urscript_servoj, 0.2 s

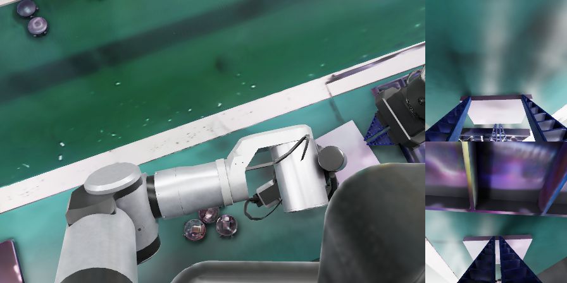R joints -41 -47 40 -74 -80 79 -8, 333 -208 15, -15 29 -95, -88 -47 0, 8. L joints -43 16 -64 -97 29 74 -108, 274 -100 14, 15 -28 -95, 88 48 0, 78. Camera 95 114 950, 24 0 -97, 0 -100 0
servoj([-0.7201, -0.8220, 0.6990, -1.2859, -1.3960, 1.3732, -0.1401]) # right
rq_move(234) # right
servoj([-0.7420, 0.2783, -1.1175, -1.6996, 0.5121, 1.2841, -1.8814]) # left
rq_move(64) # left

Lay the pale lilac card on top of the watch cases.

servoj([-0.7161, -0.8222, 0.6998, -1.3048, -1.3919, 1.3756, -0.1274]) # right
rq_move(236) # right
servoj([-0.7530, 0.2657, -1.1158, -1.6858, 0.5152, 1.2838, -1.8790]) # left
rq_move(63) # left
